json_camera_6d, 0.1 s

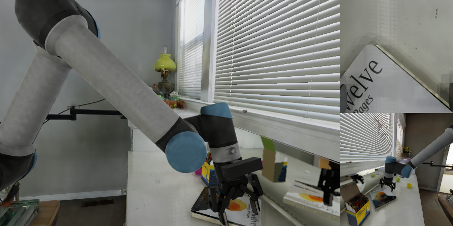R 185 272 519, 22 97 -3, -95 21 -24, 85. Camera 354, 2 -99 -12
{"arm": {"position": [0.185, 0.272, 0.519], "rotation": [0.223, -0.085, -0.971, -0.949, 0.209, -0.236], "gripper": 0.085}}

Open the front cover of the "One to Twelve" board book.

{"arm": {"position": [0.188, 0.256, 0.523], "rotation": [0.223, -0.061, -0.973, -0.943, 0.238, -0.231], "gripper": 0.085}}
